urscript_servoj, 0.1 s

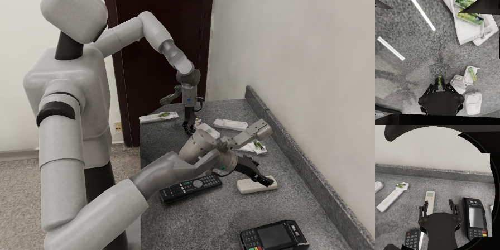R joints 11 62 -9 -116 83 48 -30, 522 -313 119, 81 10 -58, 13 -99 0, 70. L joints -106 27 119 -98 26 -54 -46, 388 74 10, 2 -2 -100, 62 79 0, 10. Camera 190 -812 666, 17 81 -56, 98 -20 1
servoj([0.1836, 1.0735, -0.1534, -2.0211, 1.4554, 0.8302, -0.5185]) # right
rq_move(10) # right
servoj([-1.8564, 0.4749, 2.0747, -1.7034, 0.4574, -0.9499, -0.8085]) # left
rq_move(221) # left

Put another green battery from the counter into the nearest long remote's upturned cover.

rq_move(9) # right
servoj([-1.8869, 0.4751, 2.0764, -1.7070, 0.4242, -0.9644, -0.8211]) # left
rq_move(249) # left
